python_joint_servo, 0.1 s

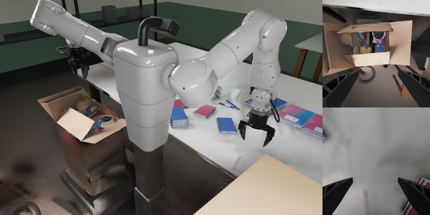R joints 34 -74 -91 -101 153 25 0, 374 -285 63, -1 -5 -100, 18 -98 5, 89. L joints 35 62 -3 -108 -48 44 -60, -21 587 230, -2 0 -100, 10 -99 0, 90. Camera -534 -645 779, 58 63 -52, 74 -68 0
right.servo_j([0.600, -1.296, -1.595, -1.757, 2.679, 0.441, -0.002])
right.gripper.move(0.089)
left.servo_j([0.608, 1.077, -0.058, -1.881, -0.833, 0.760, -1.051])
left.gripper.move(0.090)

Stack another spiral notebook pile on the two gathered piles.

right.servo_j([0.654, -1.217, -1.806, -1.780, 2.657, 0.385, 0.114])
right.gripper.move(0.090)
